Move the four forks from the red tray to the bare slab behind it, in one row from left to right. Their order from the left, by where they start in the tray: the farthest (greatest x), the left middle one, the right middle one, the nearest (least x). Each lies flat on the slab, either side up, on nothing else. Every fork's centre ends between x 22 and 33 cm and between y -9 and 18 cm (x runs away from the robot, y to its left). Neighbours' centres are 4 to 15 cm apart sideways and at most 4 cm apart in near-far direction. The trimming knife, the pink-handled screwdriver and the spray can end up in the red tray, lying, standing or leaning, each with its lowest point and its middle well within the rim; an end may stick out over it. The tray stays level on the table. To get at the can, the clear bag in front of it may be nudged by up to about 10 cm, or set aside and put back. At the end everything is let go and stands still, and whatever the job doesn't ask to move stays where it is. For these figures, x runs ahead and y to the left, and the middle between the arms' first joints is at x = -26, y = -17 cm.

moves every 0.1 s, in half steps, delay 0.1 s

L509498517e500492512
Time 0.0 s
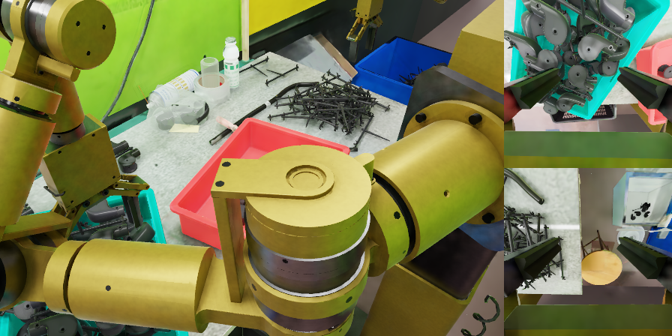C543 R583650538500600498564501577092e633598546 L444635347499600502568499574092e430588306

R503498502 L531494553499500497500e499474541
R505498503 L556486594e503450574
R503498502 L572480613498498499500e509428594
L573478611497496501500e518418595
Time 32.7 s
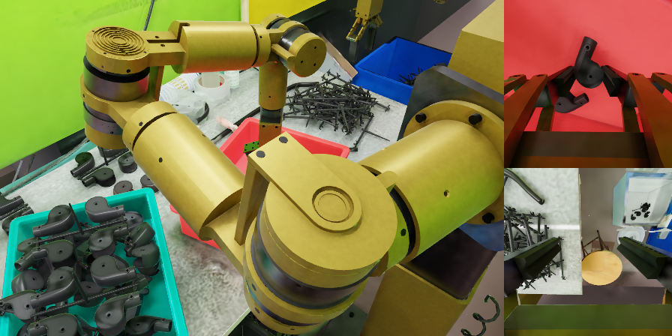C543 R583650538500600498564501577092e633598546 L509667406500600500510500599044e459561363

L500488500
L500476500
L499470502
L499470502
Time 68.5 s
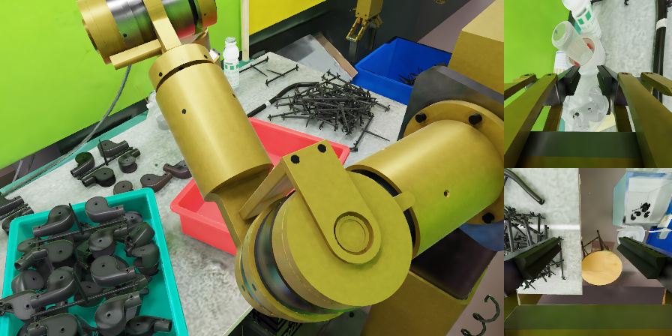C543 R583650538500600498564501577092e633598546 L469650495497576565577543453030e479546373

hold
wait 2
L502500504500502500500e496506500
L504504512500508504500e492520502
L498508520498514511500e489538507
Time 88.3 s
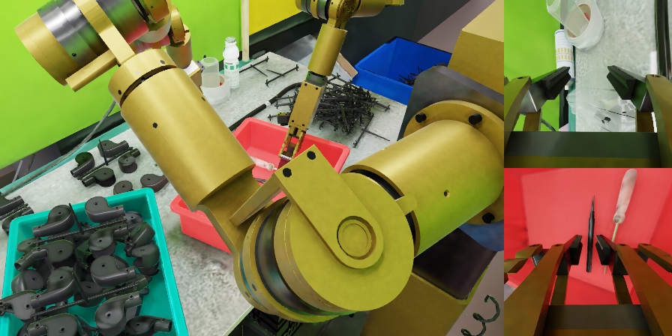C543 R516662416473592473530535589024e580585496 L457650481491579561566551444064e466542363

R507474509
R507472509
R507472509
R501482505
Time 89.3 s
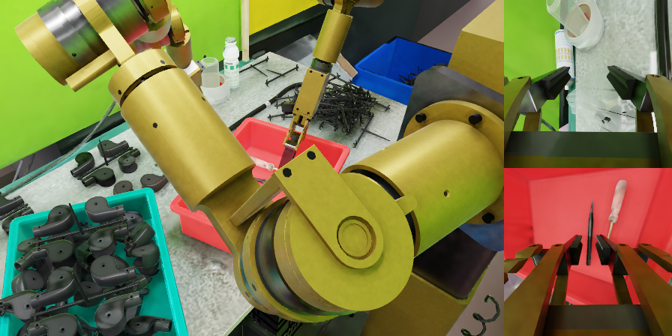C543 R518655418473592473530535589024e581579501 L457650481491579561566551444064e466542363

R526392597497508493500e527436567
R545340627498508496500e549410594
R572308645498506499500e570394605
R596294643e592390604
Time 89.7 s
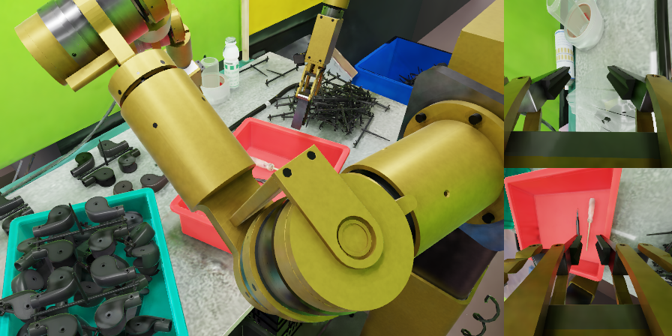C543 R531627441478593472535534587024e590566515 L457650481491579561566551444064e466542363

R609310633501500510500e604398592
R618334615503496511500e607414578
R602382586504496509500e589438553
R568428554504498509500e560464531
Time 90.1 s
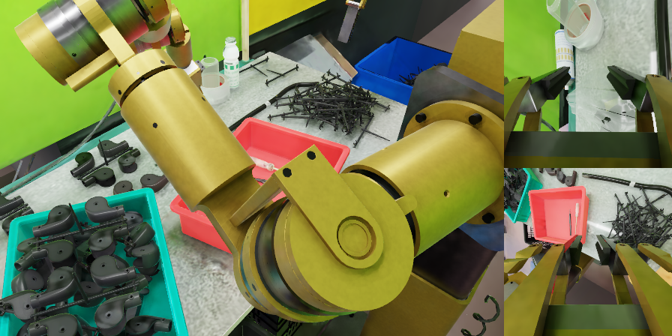C543 R552596462475593472531535588024e606550530 L457650481491579561566551444064e466542363

R521472524e525486513
R503494507
hold
hold
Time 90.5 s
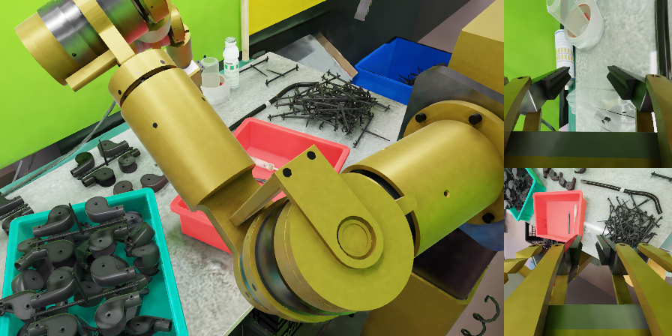C543 R558589467472592473529535589024e612546533 L457650481491579561566551444064e466543363

hold
L491502511504500505500e498508503
L465508535512502512500e498524511
L443516557520502521500e498546520
L429524560524500526500e497560524
L439518559525504529500e498564522
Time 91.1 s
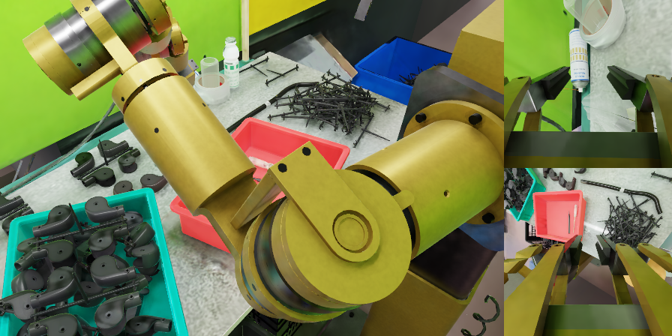C543 R558589467472592473529535589024e612546533 L448649491483569570558565451064e466547365

L451518543520504526500e502556520
L476512525511504516500e500538512
L491510507e498518503
L499504502
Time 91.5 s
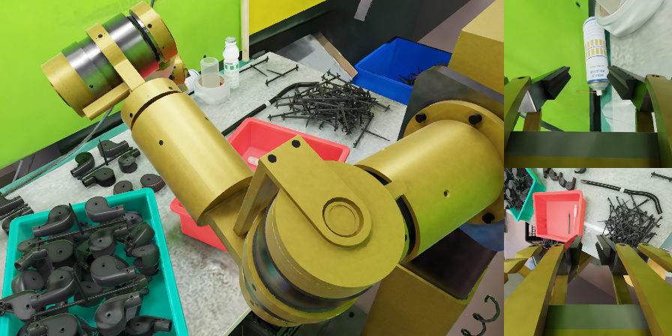C543 R558589467472592473529535589024e612546533 L440651499475557579546578458064e466557369

hold
hold
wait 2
L500506504e499508502
L499514518e500530504
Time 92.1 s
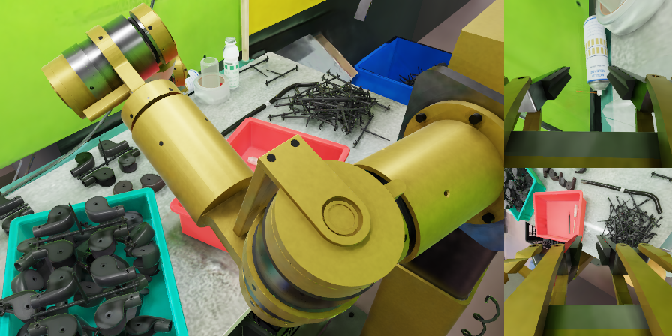C543 R558589467472592473529535589024e612546533 L439651499474556579546579459064e466560369

L497526528e499554509
L494536529e501568510
L492538521e501564505
L494528510e501544503
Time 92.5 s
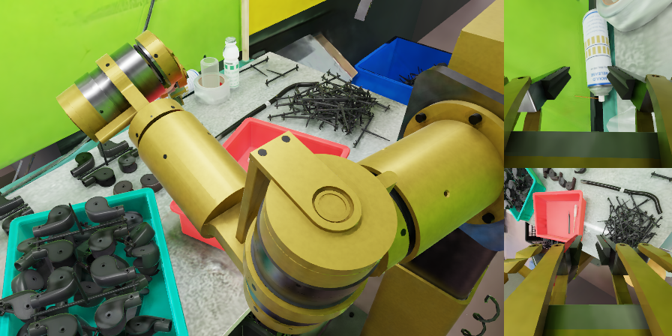C543 R558589467472592473529535589024e612546533 L437657505474556579545579459064e466568370

L498514503e502522501
L502504501
L502500501
hold
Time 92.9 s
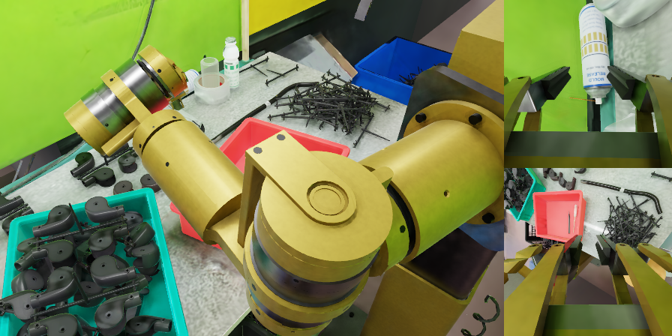C543 R558589467472592473529535589024e612546533 L437658506475556579546579459064e466572371

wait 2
L499506506
L498512511
L500514512
L500512507
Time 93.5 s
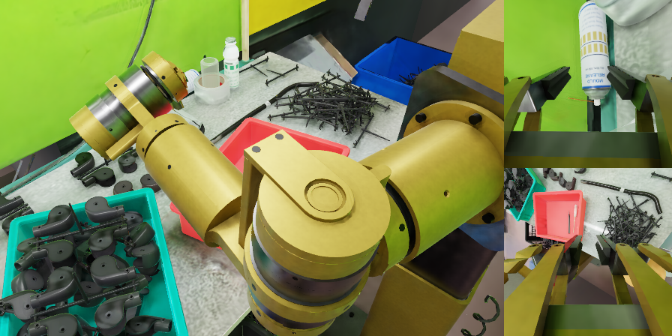C543 R558589467472592473529535589024e612546533 L437660507475556579546579459064e467575371

L500510507
L499508509
L499508509
L498508508
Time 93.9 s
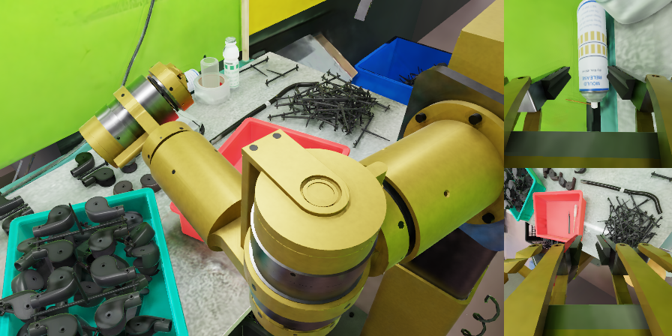C543 R558589467472592473529535589024e612546533 L436661509475556579546579459064e469579372

L498508508
L500508507
L501506505
L500506504
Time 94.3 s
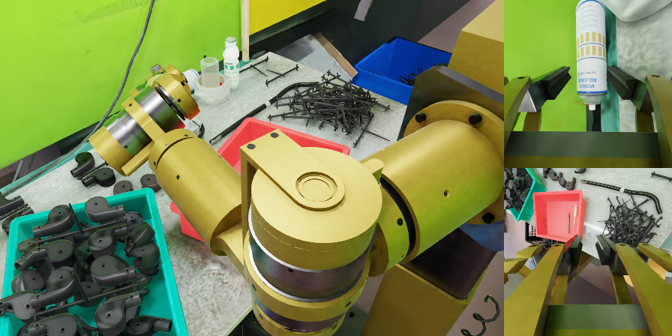C543 R558589467472592473529535589024e612546533 L436662511475556579546579459064e471584373

L500504504
L500504504
L500504504
L500504504
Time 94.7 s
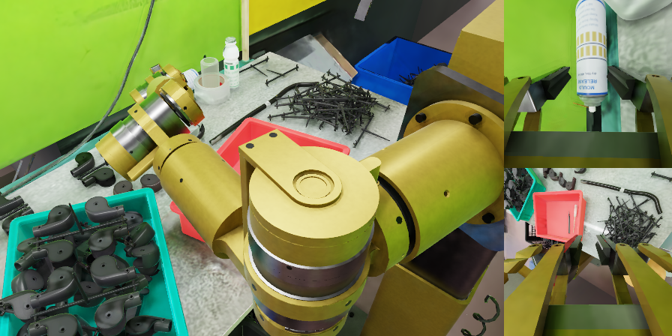C543 R558589467472592473529535589024e612546533 L435663512475556579546579459064e472587373

L500504504
L501504503
L501506503
L500504504
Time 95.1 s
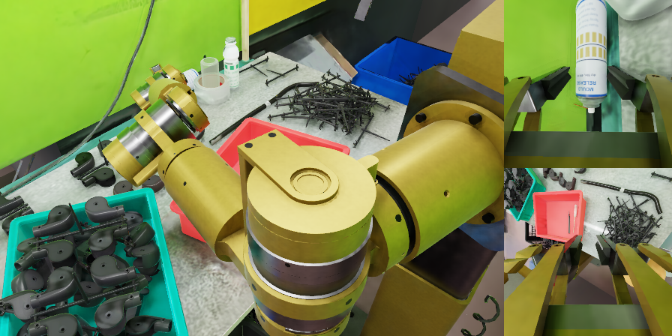C543 R558589467472592473529535589024e612546533 L435663512475556579546579459064e474589373

L500504504
L501504503
L501504503
L501504503
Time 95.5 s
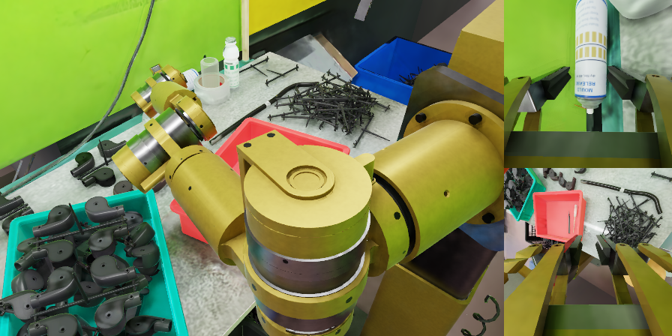C543 R558589467472592473529535589024e612546533 L435664513475556579546579459064e477594374

L501504503
hold
hold
hold
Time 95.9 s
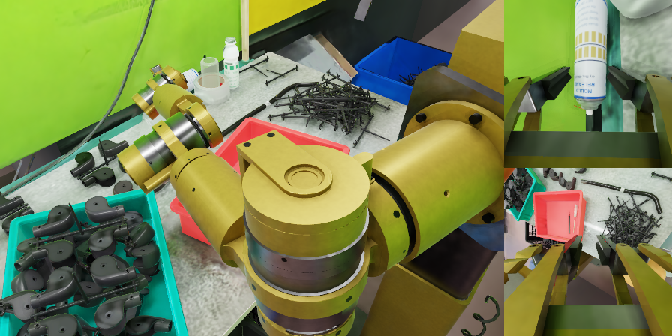C543 R558589467472592473529535589024e612546533 L435664514475556579546579459064e478596374

hold
hold
L503502499500500500495
L502504497500500500495
L503500495500500500492
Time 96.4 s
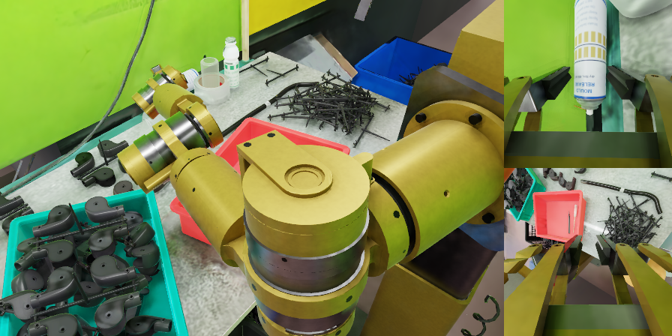C543 R558589467472592473529535589024e612546533 L436664514475556579545579458060e477595374

L506494494500500500492
L498490492501500498492
L492494490500500500492
L488498488500500500495
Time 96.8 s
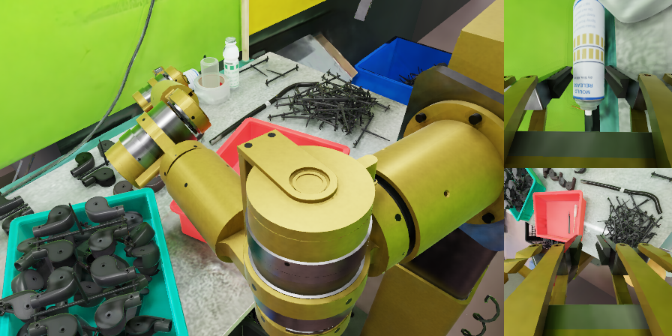C543 R558589467472592473529535589024e612546533 L436664512475556579546579459057e473589373

L490500489500500500495
L490502489500500500506
L492500493
L492500493
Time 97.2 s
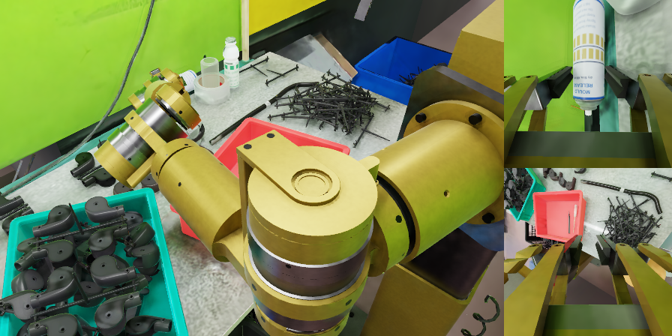C543 R558589467472592473529535589024e612546533 L435664510475556579546579459056e470587372

L495500492
L495500492
L494500494
L496500495
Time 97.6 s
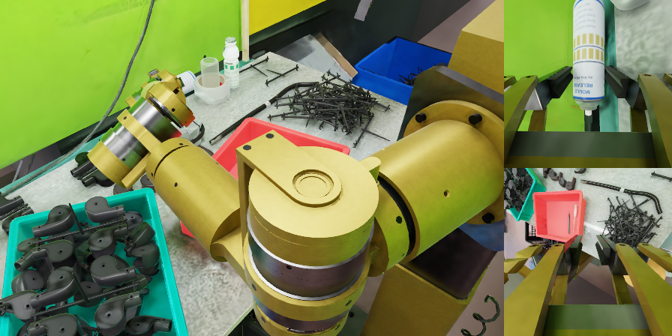C543 R558589467472592473529535589024e612546533 L433664509475556579546579459056e468586371

L496500495
L495500497
L497500498
L498500496
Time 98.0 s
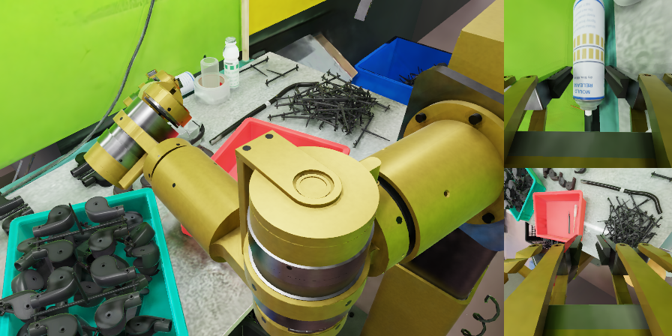C543 R558589467472592473529535589024e612546533 L433664508475556579546579459056e467585370

L498500496
L496500495
L496500495
L498500496
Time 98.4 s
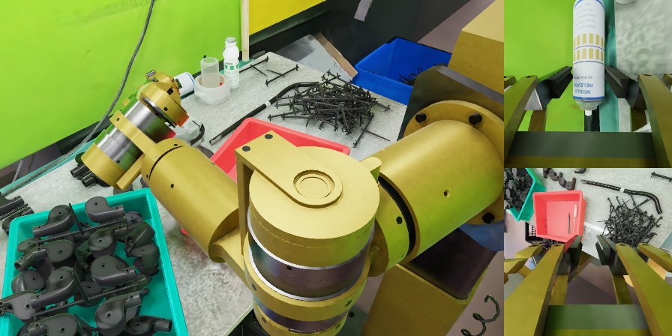C543 R558589467472592473529535589024e612546533 L432664507475556579546579459056e466585369

L498500496
L496500495
L498500496
hold
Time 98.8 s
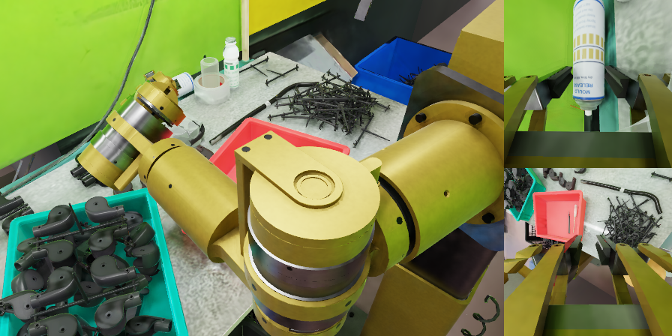C543 R558589467472592473529535589024e612546533 L432664507475556579546579459056e465584369

hold
hold
hold
L499498502500500500514
L496496502500500500507
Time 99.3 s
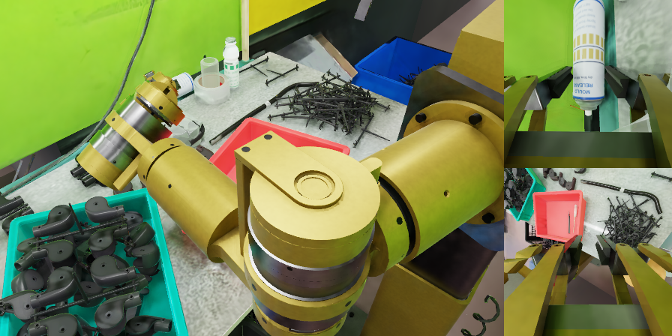C543 R558589467472592473529535589024e612546533 L431664507475556579546579459057e465584369

L505496508500500500505
L512498512
L516498512
L514498511
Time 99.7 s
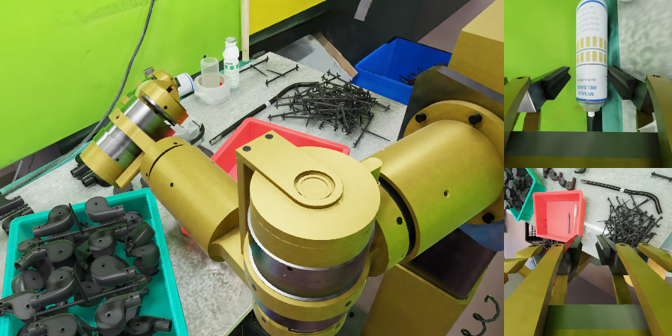C543 R558589467472592473529535589024e612546533 L432663508475556579545579459065e467584370

L511496509
L511498509
L509498508
L511498509
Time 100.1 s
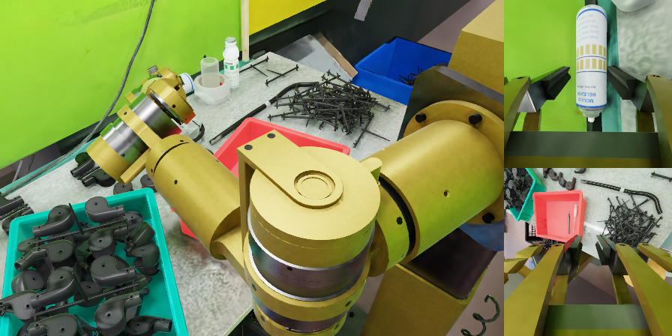C543 R558589467472592473529535589024e612546533 L434663510475556579545579459065e469585372

L510500506
L509498505
L506498506
L504498505
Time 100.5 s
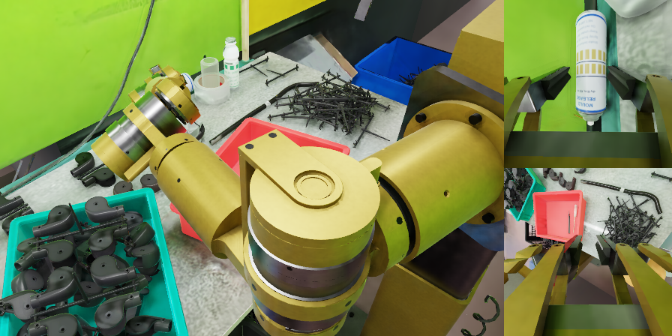C543 R558589467472592473529535589024e612546533 L435663511475556579545579458064e471585372

L504500505
L501502505
L500504504
L500504504
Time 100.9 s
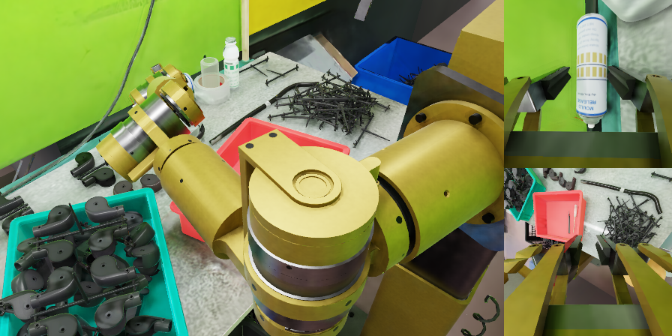C543 R558589467472592473529535589024e612546533 L436663512475556579545579459064e472587373

L500504504
L500502504
L498504503
L500504504
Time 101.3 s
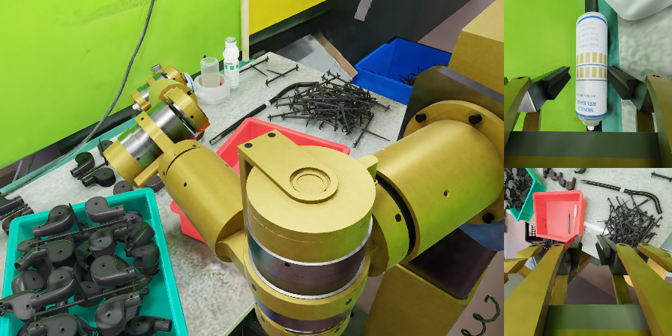C543 R558589467472592473529535589024e612546533 L435663513475556579545579459064e474590373

L501504503
L501504503
L500502504
L501504505
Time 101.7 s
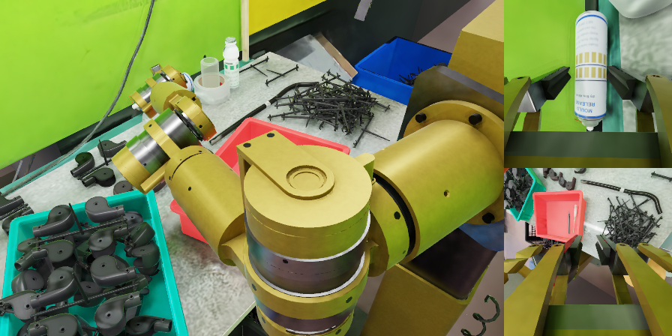C543 R558589467472592473529535589024e612546533 L435664513475556579546579459064e476594374

L501504503
hold
hold
hold
